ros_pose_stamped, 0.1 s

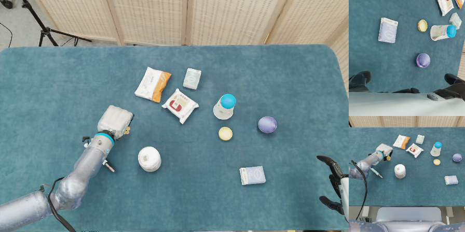R 310 -382 215, 46 40 -79, 79 23 57, 102, tips -19 75 129, -32 165 125, -32 79 85, -47 75 75, -63 69 70. L 491 153 47, 1 0 -100, 87 -49 1, 27, tips 0 97 111, 19 124 138, 27 74 102, 42 71 88, 56 65 74. Camera 219 -23 846, 37 1 -93, 1 -100 0
right_pose: {position: {x: 0.3099, y: -0.3823, z: 0.2150}, orientation: {x: 0.535, y: 0.782, z: 0.312, w: 0.079}}
right_gripper: {position: 0.1020}
right_thumb: {thumb_x: -0.0191, thumb_y: 0.0750, thumb_z: 0.1289}
right_index: {index_x: -0.0319, index_y: 0.1645, index_z: 0.1252}
right_middle: {middle_x: -0.0322, middle_y: 0.0785, middle_z: 0.0854}
right_ring: {ring_x: -0.0471, ring_y: 0.0754, ring_z: 0.0745}
right_little: {little_x: -0.0632, little_y: 0.0692, little_z: 0.0703}
left_pose: {position: {x: 0.4905, y: 0.1530, z: 0.0467}, orientation: {x: 0.862, y: 0.507, z: 0.003, w: 0.001}}
left_gripper: {position: 0.0269}
left_thumb: {thumb_x: 0.0002, thumb_y: 0.0970, thumb_z: 0.1107}
left_index: {index_x: 0.0193, index_y: 0.1239, index_z: 0.1380}
left_middle: {middle_x: 0.0272, middle_y: 0.0736, middle_z: 0.1016}
left_ring: {ring_x: 0.0420, ring_y: 0.0714, ring_z: 0.0879}
left_little: {little_x: 0.0563, little_y: 0.0648, little_z: 0.0741}

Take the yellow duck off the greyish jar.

left_pose: {position: {x: 0.4887, y: 0.1531, z: 0.0342}, orientation: {x: 0.865, y: 0.501, z: -0.001, w: -0.002}}
left_gripper: {position: 0.0000}
left_thumb: {thumb_x: 0.0002, thumb_y: 0.0970, thumb_z: 0.1108}
left_index: {index_x: 0.0193, index_y: 0.1239, index_z: 0.1379}
